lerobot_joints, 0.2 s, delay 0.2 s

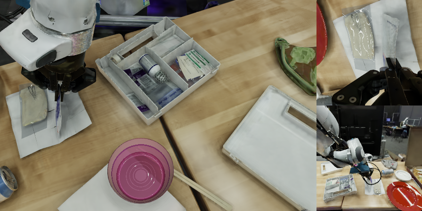R joints -9 -10 5 -146 -28 141 11, 465 -81 79, 10 -32 -94, -9 94 -32, 6. Camera 729 113 554, -45 2 -89, 0 100 2
{"j1.pos": -8.9, "j2.pos": -9.6, "j3.pos": 4.9, "j4.pos": -146.0, "j5.pos": -28.4, "j6.pos": 140.9, "j7.pos": 11.0, "grip.pos": 7}

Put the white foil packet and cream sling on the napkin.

{"j1.pos": -7.8, "j2.pos": -10.5, "j3.pos": 7.6, "j4.pos": -149.0, "j5.pos": -29.8, "j6.pos": 140.6, "j7.pos": 17.1, "grip.pos": 41}
